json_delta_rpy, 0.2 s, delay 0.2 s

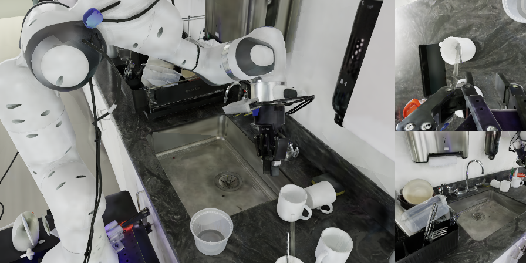R 463 -147 250, -21 -53 -82, 9 82 -56, 30. Camera 34 -601 809, 36 72 -59, 90 -44 1

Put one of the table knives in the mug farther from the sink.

{"arm": {"position": {"x": 25.4, "y": 92.5, "z": -7.5}, "rotation": {"roll": 7.8, "pitch": -4.6, "yaw": 1.8}}}
